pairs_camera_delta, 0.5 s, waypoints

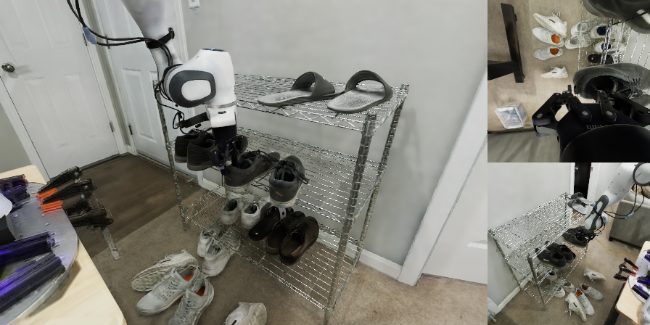R -46 18 761, 8 87 49, 62 -43 66, 48. Camera 316, -3 -88 -47

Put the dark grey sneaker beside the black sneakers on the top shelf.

position x=+1 y=+14 z=+14 rotation rx=+0.9 ry=-0.9 rz=+0.1 grip=+1
